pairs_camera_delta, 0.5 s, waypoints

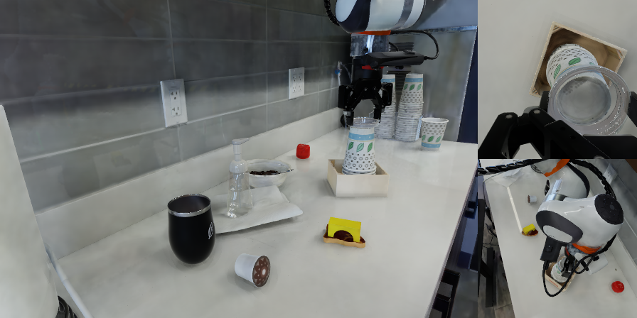R 330 -95 832, 5 96 29, -97 11 -22, 78. Camera 368, -4 -95 -31

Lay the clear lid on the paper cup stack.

position x=+0 y=+4 z=+7 rotation rx=+1.0 ry=+0.0 rz=+0.2 grip=-35
